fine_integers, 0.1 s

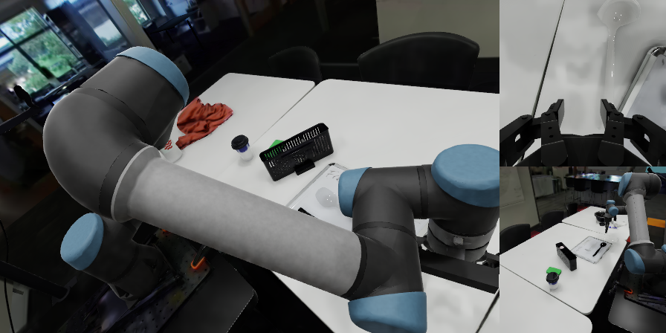R 464 -584 92, 0 1 -100, -25 97 1, 45. Camera 196 -630 677, 31 72 -62, 66 -63 -40
46360,-58420,9208,-3937,31119,101,4463

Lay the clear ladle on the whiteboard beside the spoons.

45022,-57442,9494,-3775,31201,-32,4464
